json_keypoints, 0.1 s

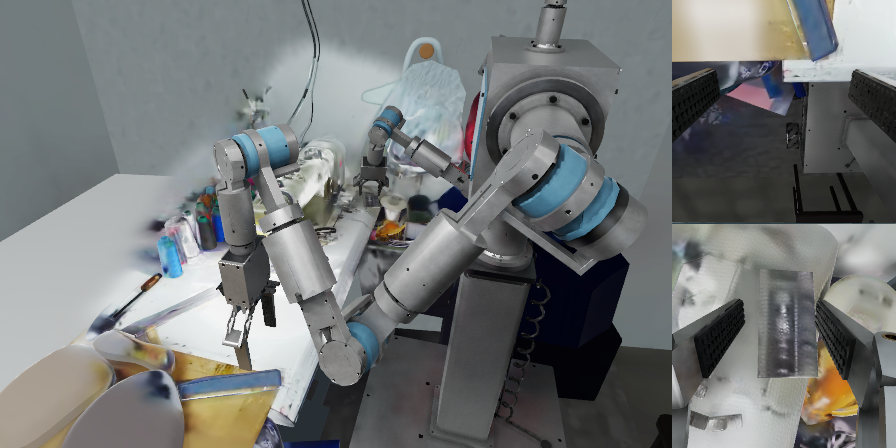R 404 -492 36, 17 -57 -80, -97 -26 -2, 57. L 409 399 168, -1 -2 -100, 0 -100 2, 92. Camera 123 890 754, 24 -82 -52, -96 -28 -1
{"right": {"points": [383.4, -422.9, 132.1, 440.8, -481.9, 36.7, 366.3, -501.6, 35.1]}, "left": {"points": [410.4, 401.9, 287.6, 409.3, 342.8, 169.0, 409.5, 455.1, 166.3]}}

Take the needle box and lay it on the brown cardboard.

{"right": {"points": [383.3, -424.9, 129.2, 441.6, -483.5, 33.6, 364.7, -503.8, 32.3]}, "left": {"points": [410.3, 401.9, 287.6, 409.2, 343.0, 169.0, 409.4, 455.2, 166.3]}}
